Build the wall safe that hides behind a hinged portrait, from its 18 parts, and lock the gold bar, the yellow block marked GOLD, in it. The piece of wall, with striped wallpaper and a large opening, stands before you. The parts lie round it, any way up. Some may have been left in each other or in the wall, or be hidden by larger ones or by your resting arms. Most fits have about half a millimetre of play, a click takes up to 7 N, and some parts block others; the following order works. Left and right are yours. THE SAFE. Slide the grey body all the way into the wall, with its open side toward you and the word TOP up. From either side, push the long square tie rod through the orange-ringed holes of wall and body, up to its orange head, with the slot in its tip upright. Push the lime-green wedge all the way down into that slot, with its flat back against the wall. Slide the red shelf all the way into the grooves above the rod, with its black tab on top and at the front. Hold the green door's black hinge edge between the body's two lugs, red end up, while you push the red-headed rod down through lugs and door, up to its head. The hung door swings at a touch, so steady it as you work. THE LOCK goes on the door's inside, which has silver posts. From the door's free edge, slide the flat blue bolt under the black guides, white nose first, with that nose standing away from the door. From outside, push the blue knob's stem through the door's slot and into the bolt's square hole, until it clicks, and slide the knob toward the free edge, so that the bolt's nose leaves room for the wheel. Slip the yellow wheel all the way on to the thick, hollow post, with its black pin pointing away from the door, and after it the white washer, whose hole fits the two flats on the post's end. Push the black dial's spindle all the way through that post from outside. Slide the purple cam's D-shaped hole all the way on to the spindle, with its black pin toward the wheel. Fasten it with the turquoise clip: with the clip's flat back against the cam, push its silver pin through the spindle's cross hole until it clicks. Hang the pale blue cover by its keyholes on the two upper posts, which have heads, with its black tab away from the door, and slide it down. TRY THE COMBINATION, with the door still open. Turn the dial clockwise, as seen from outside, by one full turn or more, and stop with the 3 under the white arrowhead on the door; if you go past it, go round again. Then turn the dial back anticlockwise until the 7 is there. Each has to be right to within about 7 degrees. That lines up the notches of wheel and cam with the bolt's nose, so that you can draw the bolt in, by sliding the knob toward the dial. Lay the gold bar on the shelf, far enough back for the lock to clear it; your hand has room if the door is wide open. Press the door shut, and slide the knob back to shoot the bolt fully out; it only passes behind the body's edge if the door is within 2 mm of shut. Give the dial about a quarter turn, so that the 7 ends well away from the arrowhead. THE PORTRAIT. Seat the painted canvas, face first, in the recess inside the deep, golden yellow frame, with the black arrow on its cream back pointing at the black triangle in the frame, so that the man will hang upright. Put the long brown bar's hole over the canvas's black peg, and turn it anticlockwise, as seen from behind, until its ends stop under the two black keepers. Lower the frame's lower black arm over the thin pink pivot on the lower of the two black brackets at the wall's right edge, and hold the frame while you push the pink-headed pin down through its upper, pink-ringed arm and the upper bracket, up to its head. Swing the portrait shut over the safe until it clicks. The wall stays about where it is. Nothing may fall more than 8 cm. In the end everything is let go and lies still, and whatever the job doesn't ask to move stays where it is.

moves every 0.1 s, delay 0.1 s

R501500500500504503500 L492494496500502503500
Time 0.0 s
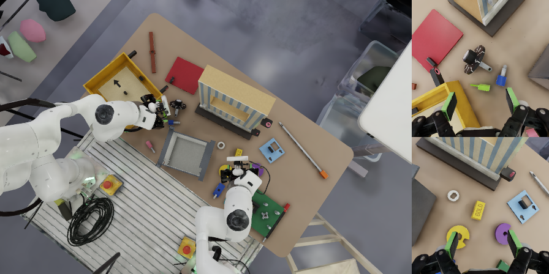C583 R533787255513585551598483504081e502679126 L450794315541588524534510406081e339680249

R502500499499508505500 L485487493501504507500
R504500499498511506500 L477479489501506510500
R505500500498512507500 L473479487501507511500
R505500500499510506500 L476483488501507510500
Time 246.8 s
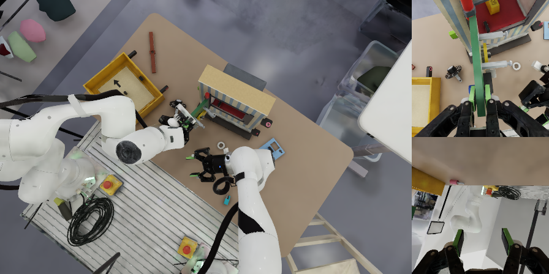C583 R478786252408539492523534409064e527689161 L476756292535586537573500431013e336681261

R500504487520482498500e507502498
R502503489519483499500e507501498
R503504490517484499500e507502498
R503503491515486500500e507502499
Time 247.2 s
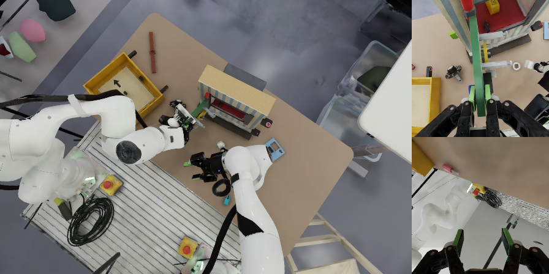C583 R478788248413546481545558432064e530689161 L476756292535586537573500431013e336681261

R503502493514487500500e505501498
R503502493512489500500e504501498
R503501494509490500500e505501499
R503501496507492500500e504501499
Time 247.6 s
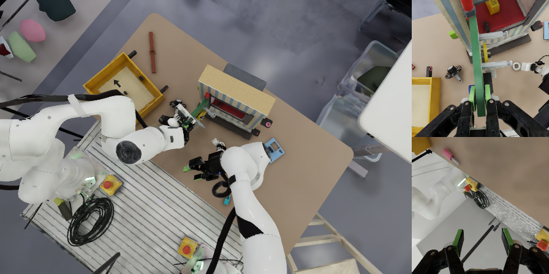C583 R479789245417550475556570455064e531690160 L476756292535586537573500431013e336681261

R503501497505495501500e504501500
R502500497503497501500e502500499
R502501497e501500499
R500501498
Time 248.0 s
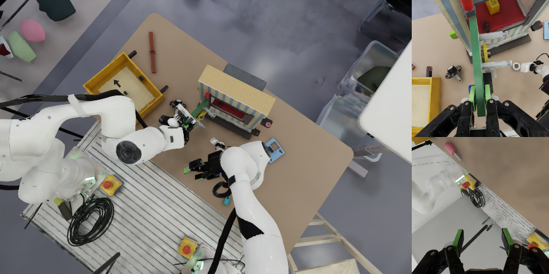C583 R480789244418551474557573463064e532690160 L476756292535586537573500431013e336681261

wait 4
R501500499e500500499
R501500499502498500500e500500499
R502500498505495500500e501500499
R502500497508493500500e502500498
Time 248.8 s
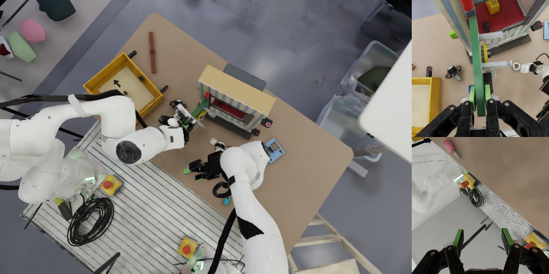C583 R480789244419552473558574467064e532690160 L476756292535586537573500431013e336681261

R502499497509491501500e503500498
R503500496511489501500e504501498
R504500496513487501500e505501498
R505500496515485501500e505501497
